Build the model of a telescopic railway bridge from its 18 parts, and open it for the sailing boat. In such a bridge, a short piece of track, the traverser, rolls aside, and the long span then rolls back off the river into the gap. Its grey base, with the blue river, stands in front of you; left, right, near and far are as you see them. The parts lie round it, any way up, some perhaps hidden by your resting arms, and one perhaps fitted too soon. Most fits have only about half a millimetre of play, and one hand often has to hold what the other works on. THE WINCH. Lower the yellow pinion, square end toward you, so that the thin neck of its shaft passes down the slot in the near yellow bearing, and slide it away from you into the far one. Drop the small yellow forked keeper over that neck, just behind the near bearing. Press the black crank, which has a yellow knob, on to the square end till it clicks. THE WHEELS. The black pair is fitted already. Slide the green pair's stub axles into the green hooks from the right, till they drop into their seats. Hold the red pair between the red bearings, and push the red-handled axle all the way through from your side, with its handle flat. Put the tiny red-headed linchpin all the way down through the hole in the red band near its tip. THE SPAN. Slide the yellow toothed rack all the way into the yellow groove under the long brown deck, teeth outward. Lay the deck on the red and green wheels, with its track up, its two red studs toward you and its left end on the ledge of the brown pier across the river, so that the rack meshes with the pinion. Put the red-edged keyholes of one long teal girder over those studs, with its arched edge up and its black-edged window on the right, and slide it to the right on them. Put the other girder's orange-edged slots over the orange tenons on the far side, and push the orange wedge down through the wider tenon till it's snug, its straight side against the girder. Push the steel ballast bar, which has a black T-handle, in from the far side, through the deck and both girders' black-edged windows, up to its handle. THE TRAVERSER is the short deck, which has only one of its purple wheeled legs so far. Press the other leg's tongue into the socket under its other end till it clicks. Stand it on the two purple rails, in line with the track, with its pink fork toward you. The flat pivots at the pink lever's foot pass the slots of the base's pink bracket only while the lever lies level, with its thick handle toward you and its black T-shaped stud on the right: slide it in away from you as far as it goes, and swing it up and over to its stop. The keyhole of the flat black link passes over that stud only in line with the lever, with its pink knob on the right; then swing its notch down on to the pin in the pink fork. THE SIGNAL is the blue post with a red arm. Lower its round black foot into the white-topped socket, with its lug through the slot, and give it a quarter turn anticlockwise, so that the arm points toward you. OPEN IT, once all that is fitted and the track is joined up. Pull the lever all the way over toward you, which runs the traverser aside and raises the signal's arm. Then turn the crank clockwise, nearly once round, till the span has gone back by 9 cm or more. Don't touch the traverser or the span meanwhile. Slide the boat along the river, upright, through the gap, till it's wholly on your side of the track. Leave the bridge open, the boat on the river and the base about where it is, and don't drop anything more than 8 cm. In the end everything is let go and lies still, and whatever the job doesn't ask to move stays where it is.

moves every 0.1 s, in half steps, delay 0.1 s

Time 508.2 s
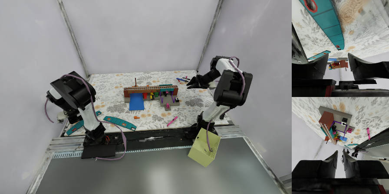C543 R573632416452583527508535407019 L403667385515596522444490582073

L510514479491496495500
L508512481491496495500
L510512482493496496500
L513510485493498496500
L512508489495498496500
